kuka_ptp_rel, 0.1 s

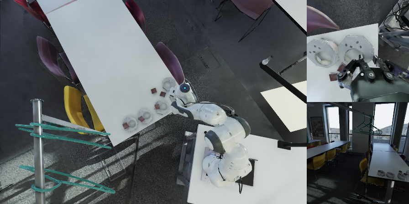R joints -53 29 1 -123 1 152 -87, 355 -450 44, 1 -2 -100, -56 83 -2, 38. Camera 469 -36 1442, 6 -25 -97, -98 -22 0

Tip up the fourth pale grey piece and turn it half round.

PTP_REL {A1 1.47, A2 0.39, A3 -1.01, A4 0.73, A5 0.84, A6 -0.15, A7 8.13}
GRIP(0.0)
